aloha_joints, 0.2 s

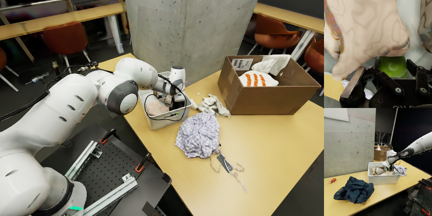R joints 0 68 -3 -65 -8 126 95, 720 -58 42, -11 -15 -98, 99 -3 -11, 70. Camera 128 -386 866, 52 41 -75, 62 -79 0
[-0.005, 1.189, -0.049, -1.133, -0.143, 2.203, 1.659, 0.79]

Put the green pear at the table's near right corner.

[0.001, 1.154, -0.052, -1.180, -0.147, 2.220, 1.668, 0.33]
